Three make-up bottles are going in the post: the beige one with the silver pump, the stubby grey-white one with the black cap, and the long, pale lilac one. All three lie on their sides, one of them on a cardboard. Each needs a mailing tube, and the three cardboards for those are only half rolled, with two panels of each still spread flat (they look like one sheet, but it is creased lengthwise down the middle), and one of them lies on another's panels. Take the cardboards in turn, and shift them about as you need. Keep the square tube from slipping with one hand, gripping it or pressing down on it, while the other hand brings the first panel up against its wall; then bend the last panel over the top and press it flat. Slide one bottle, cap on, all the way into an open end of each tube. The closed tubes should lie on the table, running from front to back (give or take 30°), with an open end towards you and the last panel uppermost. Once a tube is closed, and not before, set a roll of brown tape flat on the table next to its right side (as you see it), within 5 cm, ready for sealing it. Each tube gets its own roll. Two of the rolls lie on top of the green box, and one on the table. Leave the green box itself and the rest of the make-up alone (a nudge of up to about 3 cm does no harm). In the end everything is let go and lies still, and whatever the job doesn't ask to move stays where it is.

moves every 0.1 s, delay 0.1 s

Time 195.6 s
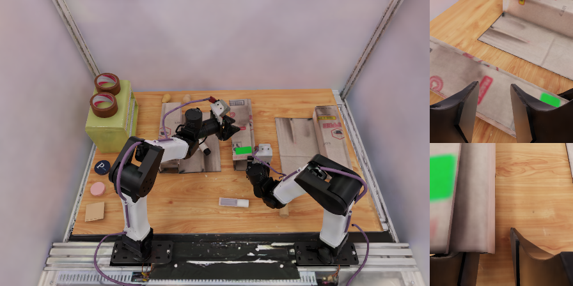C556 R531734379502536593600499499033 L511698401585516550551496414039

R499502499 L451508494485448506526
R499502499 L449497494488447506515
R499502499 L446498495489445505500
R499502499 L444505493488444505500
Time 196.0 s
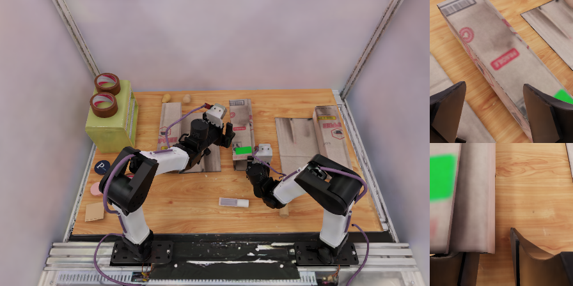C556 R531734379502536593600499499033 L501701398554530579584490446067

R499502499 L443519490487444506500
R499502499 L444525488487444506500
R499502499 L445528488489445506500
R499502499 L447536487489446507500
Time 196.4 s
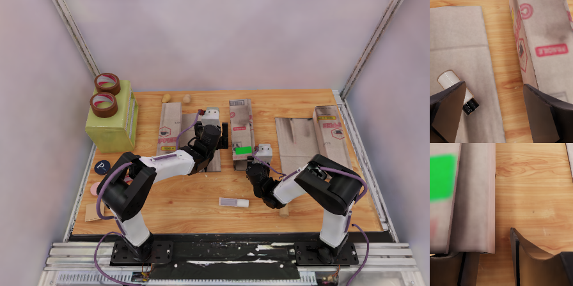C556 R531734379502536593600499499033 L492706395515542589599491487067

R499502499 L453543490489451508500
R499502499 L459541493490455509500
R499502499 L470527497494466507500
R499502499 L478515499497476506500
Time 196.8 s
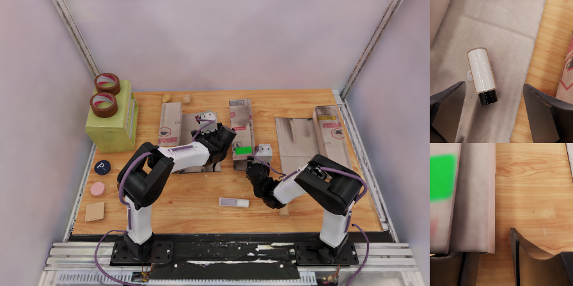C556 R531734379502536593600499499033 L483718396470553580593497537067

R499502499 L481506495499485505500
R499502499 L484500495500491505500
R499502499 L487498494500494505500
R499502499 L488497496500496505500
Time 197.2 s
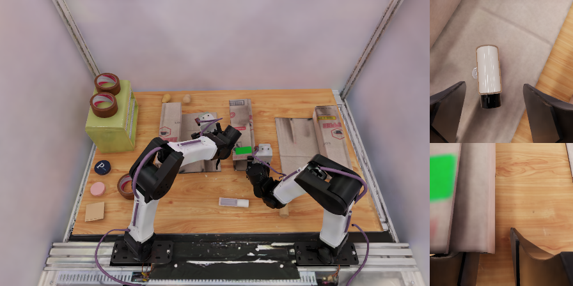C556 R531734379502536593600499499033 L482721396460554574587498549067

R499502499 L490496497500497505500
R499502499 L490496498501497505500
R499502499 L492496498501498504500
R499502499 L495497499501498503500
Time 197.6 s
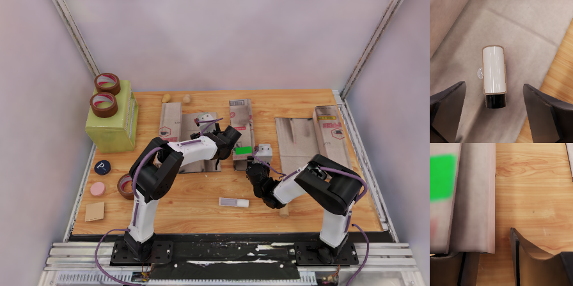C556 R531734379502536593600499499033 L480721395457553573586500551067

R499502499 L497498499
R499502499
R499502499
R499502499
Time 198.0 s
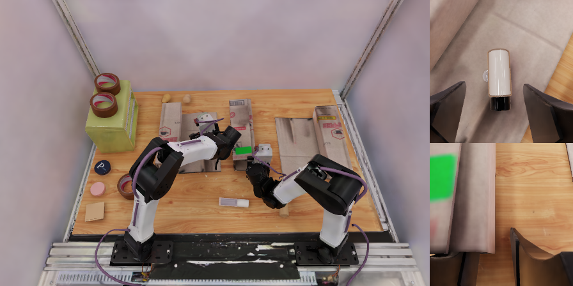C556 R531734379502536593600499499033 L479720395454552572585502552067

R499502499
R499502499
R508503487497503497500 L510502502501500498500
R516504475495506495500 L519504504503499496500
R512500457493502493500 L514518507502499497500
R506495445491498491500 L503532506
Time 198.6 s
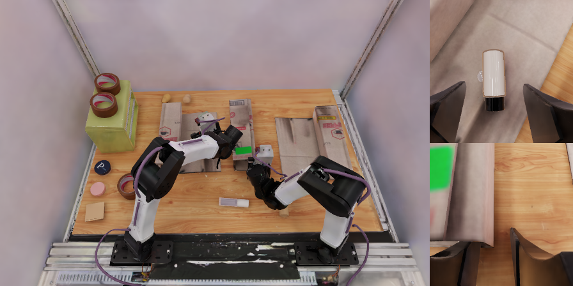C556 R532734375501540592600498500033 L481720396455551573585499553067

R509479457493497491500 L491539503498498501500
R515466474495498492500 L485539501497498502500
R517441498500499498500 L487528501498498502500
R513424510503497503500 L490517500
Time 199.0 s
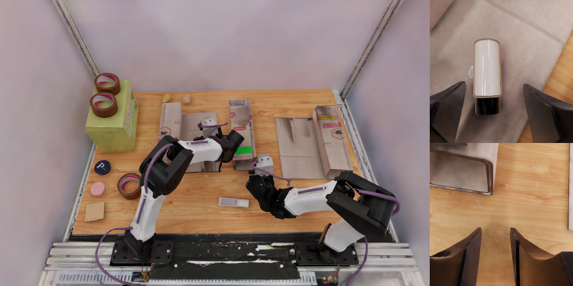C556 R532732361497549587599490510033 L482728397454552572584501554067

R501416528505490506500 L495508500499500500460
R489413540507483509500 L496505499500500500460
R483437550503474504500 L495506498499500501460
R481459555499467499500 L495506498499500501467
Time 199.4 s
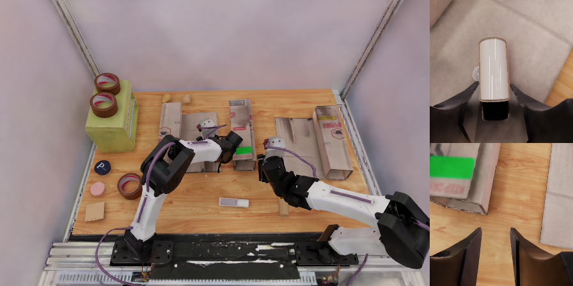C556 R535710367485549586598496519033 L480731397453552571584501555033

R478476564496462497500 L496506498499501501467
R474484571495459497500 L496505498498501501467
R467485575497458500500 L496505497
R462483577499459502500 L497505497497501501490
